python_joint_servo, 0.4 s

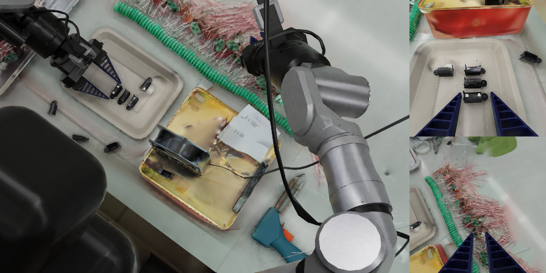R joints -97 -62 97 -87 54 -28 57, 518 -67 219, 35 61 -71, 87 -50 -1, 20. L joints -36 65 -68 -77 -29 -48 32, 290 159 26, 0 -85 -53, -100 0 0, 44. Camera 156 -201 1197, 14 10 -98, 58 -81 0
right.servo_j([-1.697, -1.082, 1.700, -1.521, 0.946, -0.483, 0.999])
right.gripper.move(0.020)
left.servo_j([-0.622, 1.129, -1.193, -1.350, -0.499, -0.846, 0.560])
left.gripper.move(0.044)

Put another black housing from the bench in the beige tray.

right.gripper.move(0.019)
left.servo_j([-0.633, 1.200, -1.192, -1.455, -0.499, -0.813, 0.521])
left.gripper.move(0.051)
